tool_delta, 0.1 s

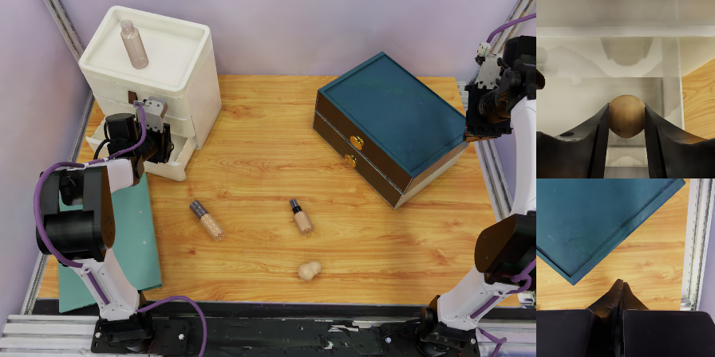R 408 693 511, 4 88 48, 100 0 -8, 0. L -269 885 627, 27 52 81, 95 0 -32, 29. Camera 960, 0 86 51, 100 0 0

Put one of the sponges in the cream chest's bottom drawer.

R500500500500500500500 L500498509500503500494
